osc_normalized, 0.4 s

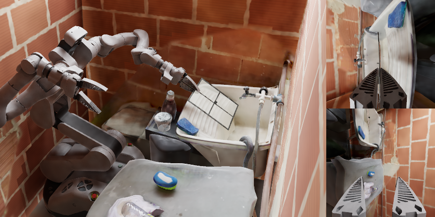R 328 -344 292, 94 -2 -35, 35 -3 94, 119. L 599 214 74, 88 -5 -47, -47 3 -88, 4. Camera 983 -1406 1088, -28 78 -56, 94 34 0

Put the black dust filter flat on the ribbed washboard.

[0.000, 0.000, 0.000, 0.000, 0.000, 0.000, -0.98, -0.128, 0.018, -0.073, -0.015, -0.066, 0.017, 1.00]
